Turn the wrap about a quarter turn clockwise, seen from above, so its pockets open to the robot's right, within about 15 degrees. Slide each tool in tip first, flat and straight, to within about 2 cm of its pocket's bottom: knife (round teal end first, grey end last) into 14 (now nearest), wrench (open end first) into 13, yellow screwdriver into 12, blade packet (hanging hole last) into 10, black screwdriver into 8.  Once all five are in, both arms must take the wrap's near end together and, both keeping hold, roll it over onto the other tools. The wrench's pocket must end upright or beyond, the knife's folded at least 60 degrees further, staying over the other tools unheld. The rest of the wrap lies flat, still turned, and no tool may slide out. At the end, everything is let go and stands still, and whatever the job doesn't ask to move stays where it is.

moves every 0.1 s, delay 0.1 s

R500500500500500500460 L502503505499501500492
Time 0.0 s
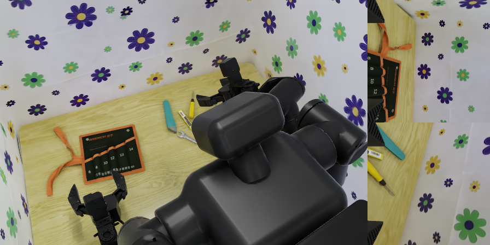C553 R523739469448560560576500565108e603731378 L435741384458527587590500543108e500715251

R500500500500500500460 L503506511499502499492
R500500500500500500460 L507512524497504499474e467511507
R500500500500500500460 L511518534496506499477e458516514
R500500500500500500474e511496506 L514520541495508499462
R500500500500500500484e514495508 L514521542495508498471
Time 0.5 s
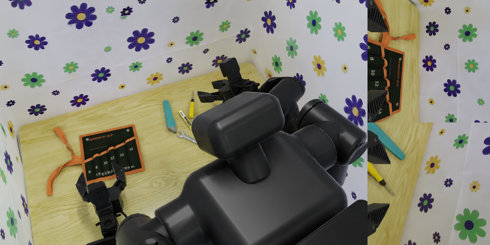C553 R523739469447560560575500566060e603731378 L438747394464533588593501537084e490719256

R504503502500501499493 L512518541496508498462
L512519540496507498473
L509514530497505499476
Re514494509 L506508520498504499486e484507517
Re514494509 L503504509499502500492e489502507
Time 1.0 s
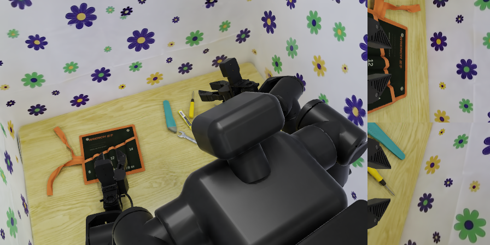C553 R523739469448560561576500565049e606730379 L444756411475540588596500527039e480728270

R503502502 L500502503
hold
hold
R497500500e502499503
R490502503500502501500e498500502
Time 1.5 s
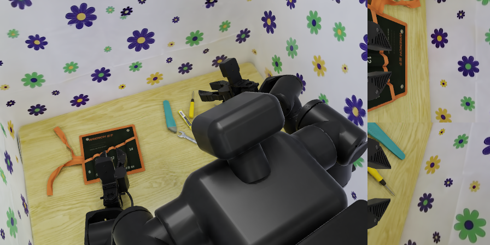C553 R523740469448560561576500565049e607729381 L444756413476540588597500526034e478729271

R480505504501505503500e491502501
R470509502501507504500e486504500
R463514498500508504500e482504500
R460517494499510503500e478504501
R459521487499512502500e476504500
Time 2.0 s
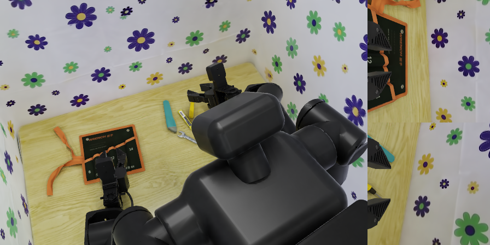C553 R512743471454557569584502554049e602730381 L444756413476540588597500526034e478729271

R460523478498512502500e476504499
R464525471497512500500e477503499
R470525466497512498500e477502499
R475523462498511498500e479501499
R482520462498510497500e482501498
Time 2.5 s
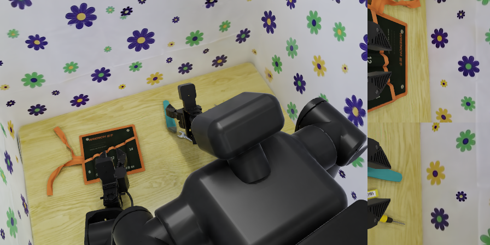C553 R497754460472558576595504532049e591732380 L444756413476540588597500526034e478729271

R489517466498508496500e485500499
R493512473499506497500e489500500
R497508483499504498500e494500500
R499505493e498500500
R501502499
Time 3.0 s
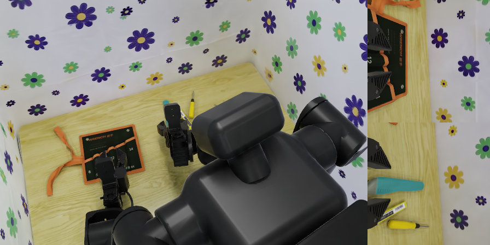C553 R492760447483560578598500521049e585732378 L444756413476540588597500526034e477729271

R502502500
R502502500
R502502500
R502502500
R502501500
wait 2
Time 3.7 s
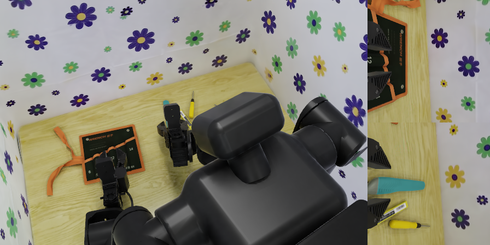C553 R493760446484560578598500521049e584732379 L444756413476540588597500526034e477729271

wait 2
R500515508500499501500 L498514504
R500530515500498501500 L497528508
R504529511 L499527506
R504518504 L501517502
R501508500e502498508 L501506501
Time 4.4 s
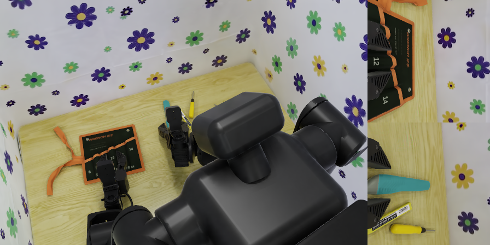C553 R493768450482560578597501522049e586732380 L443764414476540588597501526034e477730273

R501505499e502498508 L502503500
R500505498 L502502500
R501505498 L502502500
R501505498 L502502500
R501505498 L502502500
R501505498 L502502499
R501504498 L502502499
R501504498 L501502499
R501504498 L501502499
R501504498
R501504498
R501501498500500499467 L501500500499499499477
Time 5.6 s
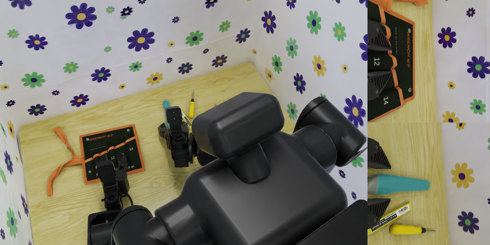C553 R493769451482560578598501522049e587732382 L443765415476540589597500526034e478730274

R501498498500500499467 L501499500499499499477
R500498497499499499473 L499499499500499500481
R499499497499499500482 L498499499500500501489
R499499499500499500482 L498498500500500501489
R499499499500499500482 L497498500500500501489
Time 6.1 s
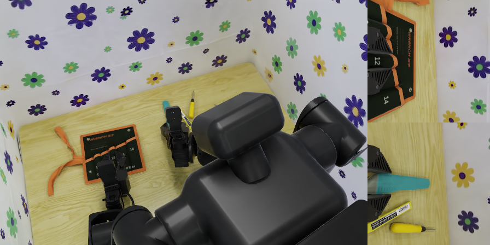C553 R493768451482560578598500522034e587732382 L444765415476541588596500526022e478730274

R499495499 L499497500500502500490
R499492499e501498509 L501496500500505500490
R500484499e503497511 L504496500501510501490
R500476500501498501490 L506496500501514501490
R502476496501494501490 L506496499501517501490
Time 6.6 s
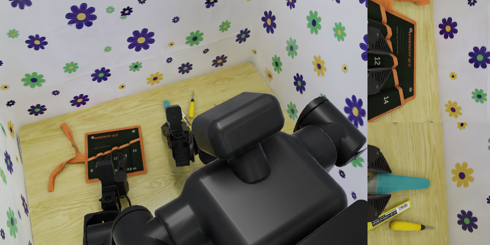C553 R494766450482561577597499523033e589731385 L446765414486541590599499516022e473729273

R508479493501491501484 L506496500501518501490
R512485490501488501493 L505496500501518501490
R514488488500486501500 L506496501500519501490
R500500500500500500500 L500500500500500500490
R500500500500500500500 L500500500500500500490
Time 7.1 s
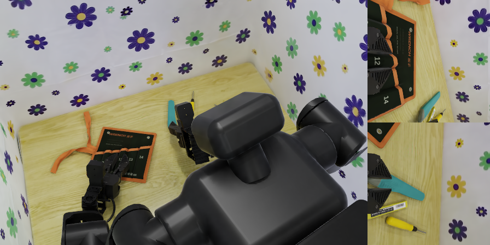C553 R498759446470561573592499538016e600729389 L450765414512541590599500487022e461725273

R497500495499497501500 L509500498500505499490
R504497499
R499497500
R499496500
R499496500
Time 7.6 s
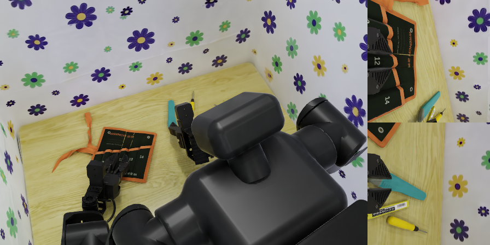C553 R497760445469561573592500539015e600729389 L451765413514541590599499485022e460725273

R499496500
R499497501
R500498500
hold
hold
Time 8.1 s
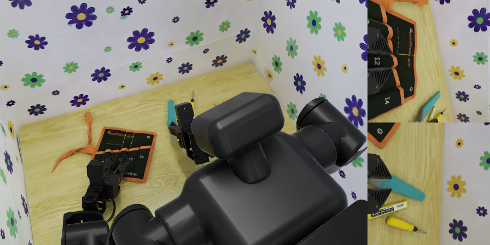C553 R497759445469561573592500540015e600729389 L451765413514541590599499485022e460724273

hold
hold
R499500501500501500500 L500499501500502500490
R499500501500503500500 L501498501500505500490
R497501501501506500509 L504497502501511500490
R497504502501509500509 L507496503501516500490
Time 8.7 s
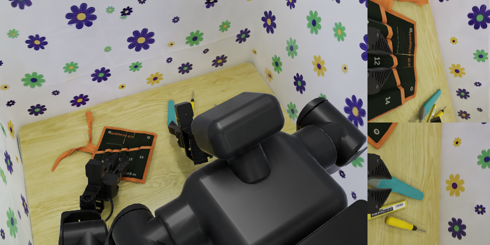C553 R497758445471560574593501536016e598729388 L452765413519542589598499480022e458724274

R495505500501510500515 L508496503501518500490
R495505501501510499511e475506484 L508496503501519500490
R494505501501510499514e474505484 L508497503501519500490
R495505501500510500510 L508497504501518501490
R495505500500510500513 L508497504501518501490
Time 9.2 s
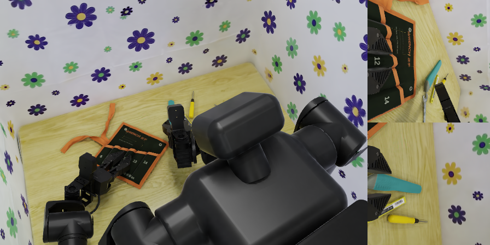C553 R495759447484558580598500519034e587732381 L456764414546541579586499449021e448722284

R495504501501509500509 L508497504501519500490
R496504500501506500509 L507497505501519500490
R497504500500504499505 L508497506501519500490
R498503500 L507497506500518500490
R499502500 L506497506500518499490
